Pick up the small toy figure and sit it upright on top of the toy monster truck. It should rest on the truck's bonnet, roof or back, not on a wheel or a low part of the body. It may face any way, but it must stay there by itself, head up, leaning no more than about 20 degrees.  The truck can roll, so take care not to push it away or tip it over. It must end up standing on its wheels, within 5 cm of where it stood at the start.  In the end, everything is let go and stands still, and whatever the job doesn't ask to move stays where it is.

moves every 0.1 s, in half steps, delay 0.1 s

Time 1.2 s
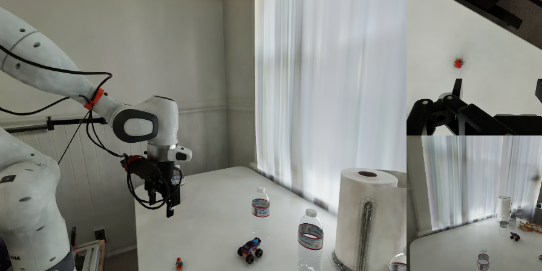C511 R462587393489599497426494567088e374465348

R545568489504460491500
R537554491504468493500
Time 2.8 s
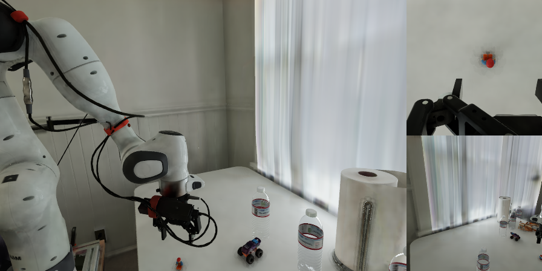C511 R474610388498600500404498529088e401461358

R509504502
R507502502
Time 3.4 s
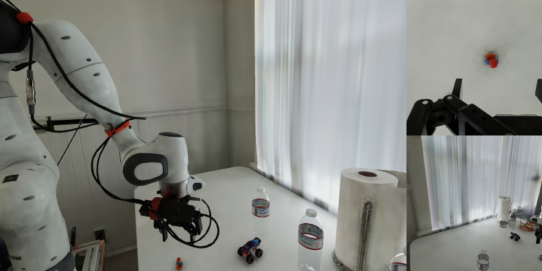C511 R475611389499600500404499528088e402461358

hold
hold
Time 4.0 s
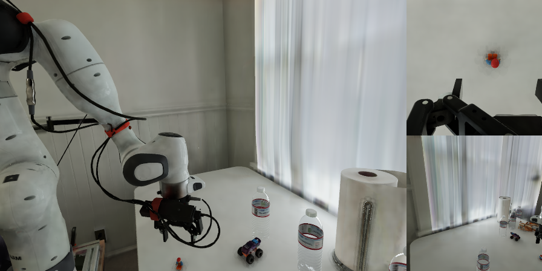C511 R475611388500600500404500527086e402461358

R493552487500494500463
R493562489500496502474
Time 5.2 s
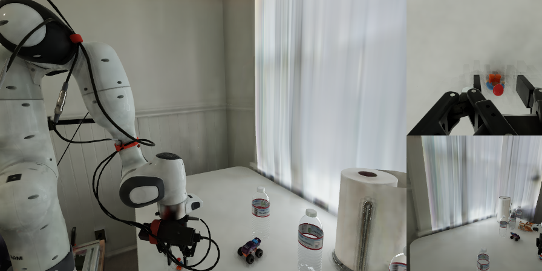C511 R473626385500600500403500523048e418465368

R506514509
R507510511
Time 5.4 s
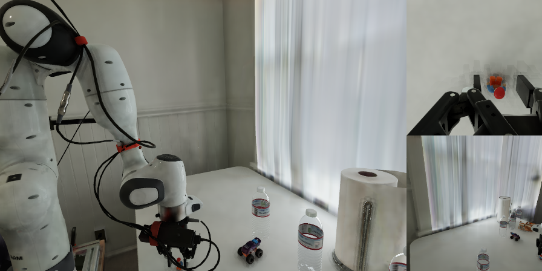C511 R473627385500600499403500523048e419465369

R507508511
R506506509
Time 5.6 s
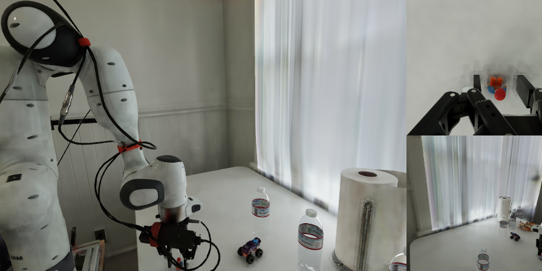C511 R473628385500600499403500523048e420465370

R506504509
R506502509
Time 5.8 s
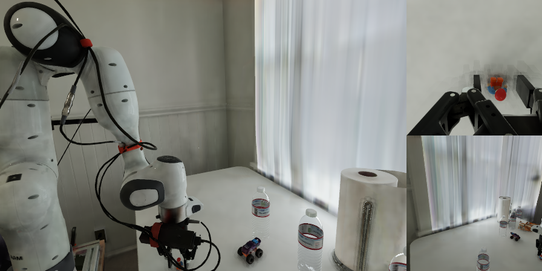C511 R473628385500600499403500523048e420465370

R506502509
R506500507
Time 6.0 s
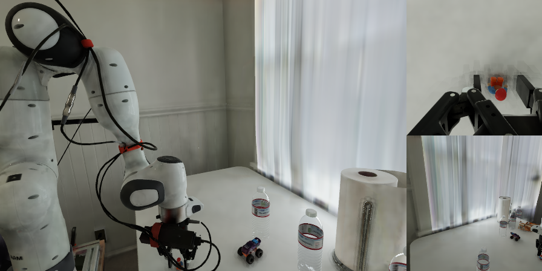C511 R474628386500600499403500524048e420466370

R503502503
hold
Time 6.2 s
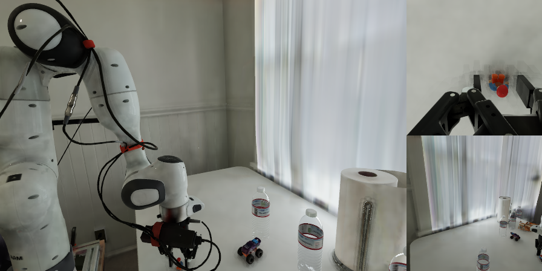C511 R474628387500600500403500524048e421466371

hold
hold
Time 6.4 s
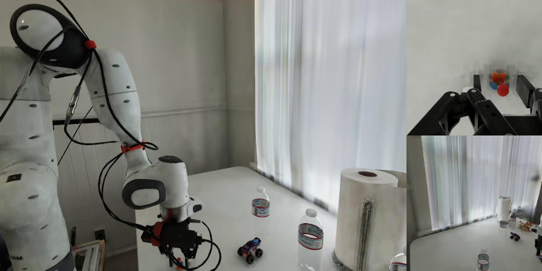C511 R474628387500600500403500524048e421466371

R499498496
hold
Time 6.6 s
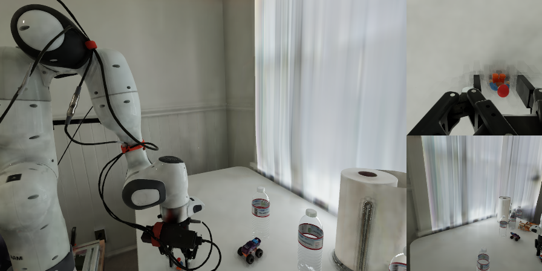C511 R474628387500600500403500524048e421466371

hold
hold
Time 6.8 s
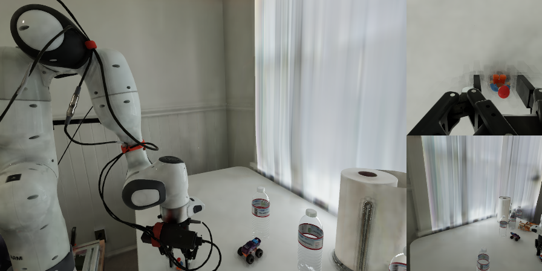C511 R474628386500600500403500525048e421466371

hold
hold
R498498500500500500460
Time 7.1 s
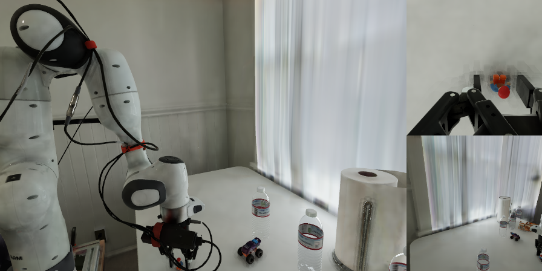C511 R474628386500600500403500525048e421466371

R498498500500500500460
R498498500500500500460
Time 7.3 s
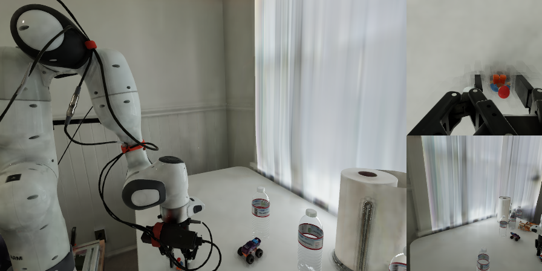C511 R474628386500600500403500525041e421466371

R498498500500500500465
R498498500500500500476
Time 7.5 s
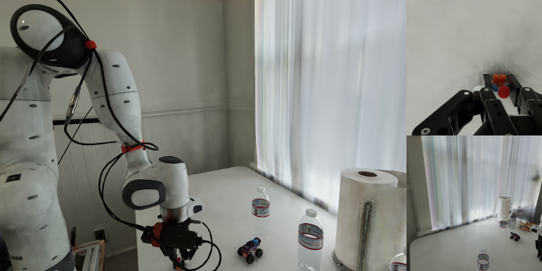C511 R474628386500600500403500525020e421466371

R498498500500500500485
R498498500500500500486
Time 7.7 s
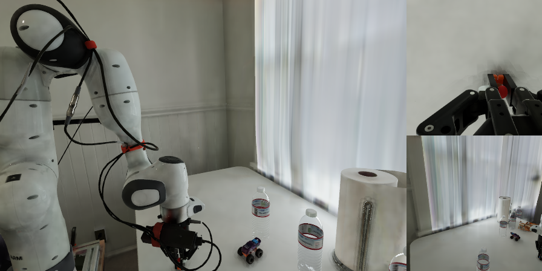C511 R474628387500600500403500524015e421466371

R498498500500500500486
hold
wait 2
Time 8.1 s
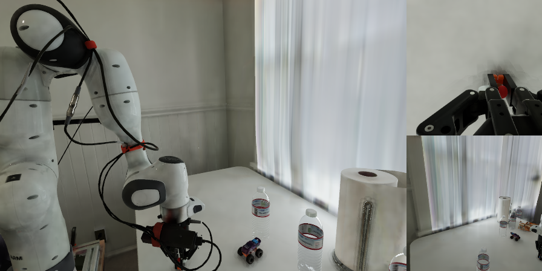C511 R474628387500600500403500524015e421466371

hold
R502482501
R504468501
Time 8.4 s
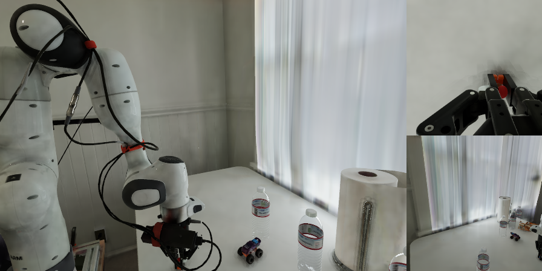C511 R474628387500600500403500524015e421466371

R524446504502496500490
R543428508502490500490
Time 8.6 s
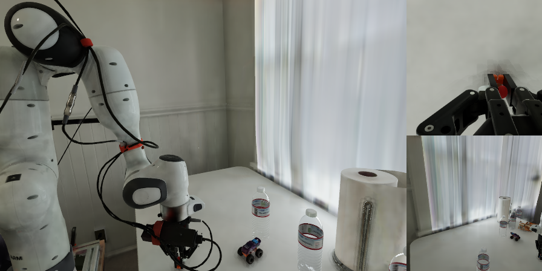C511 R475626386499600499403499523015e418465369

R566426514502488500490
R581430517502486500490
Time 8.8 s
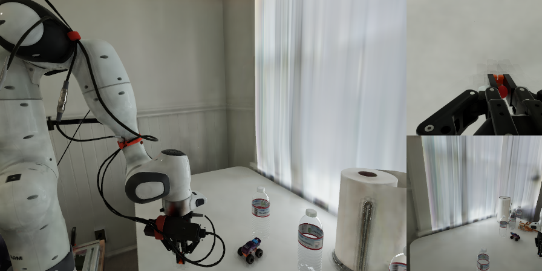C511 R477622387499600499402499522015e416464366

R586442515502484500490
R592456514500482500490
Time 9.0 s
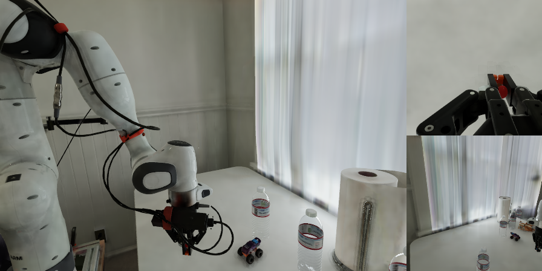C511 R482616388500600500402500519015e413463364

R594466513500480500490
R597474516500482502490
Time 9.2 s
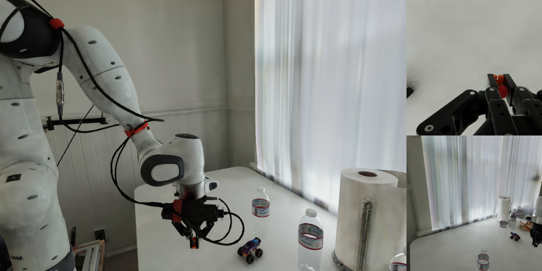C511 R489612389500600500401500515015e412463364

R601484517500482502490
R604492519499482502490
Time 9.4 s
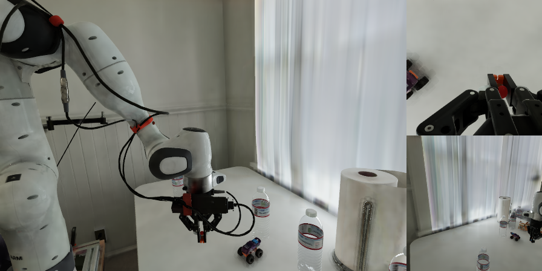C511 R495608390501600500401501511015e413463364

R606498520499482502490
R609504522499482504490
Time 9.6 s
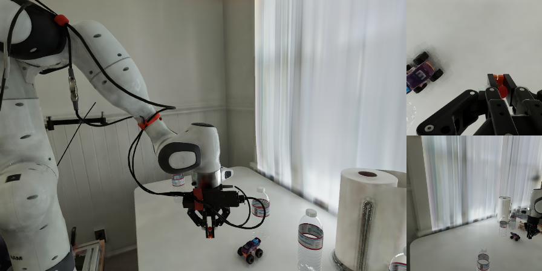C511 R501605391501600500400501507015e415464365

R612506525499482504490
R608508526501482504490
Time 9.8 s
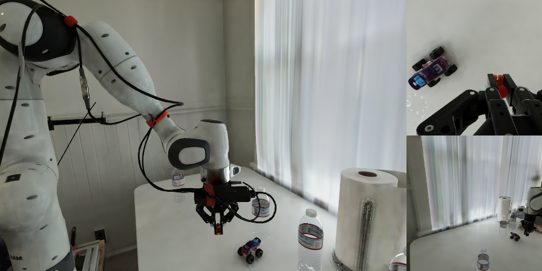C511 R510603392501600500400501502015e419465368

R583516524501486504490
R572520525501488504490
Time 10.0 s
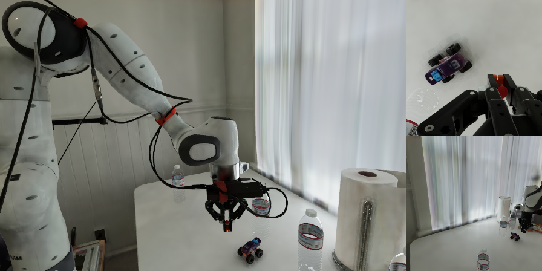C511 R515602392501600499400501499015e422466370

R564522525501488504490
R560522526503490503490
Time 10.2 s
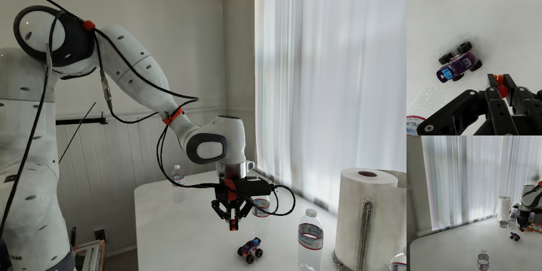C511 R519601393501600499400501497015e425467371

R556520527503490503490
R550522524503492503490
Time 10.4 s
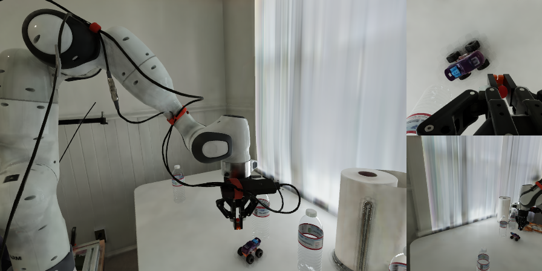C511 R524601393501600499400501495015e428469373

R543524524503492503490
R537528524503492503490
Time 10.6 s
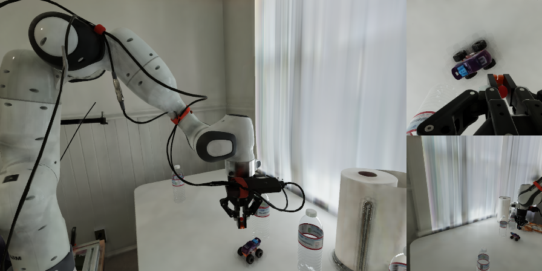C511 R526601394501600498400501493015e429469373

R533530523503492503490
R531530523505494503490
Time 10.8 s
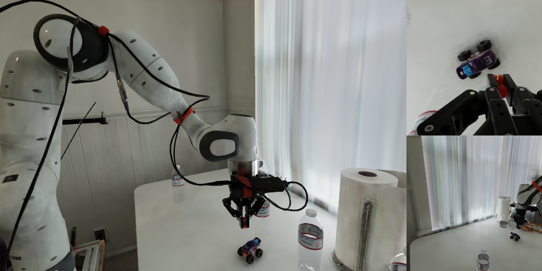C511 R528601394501600498400501492015e431470374

R531530523505494503490
R526528522505494503490
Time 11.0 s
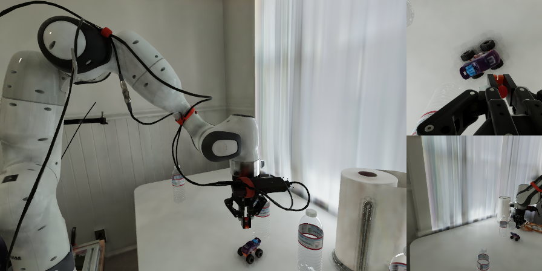C511 R529602394501600498400501492015e432471375

R522528521503494503490
R516526523503496503490
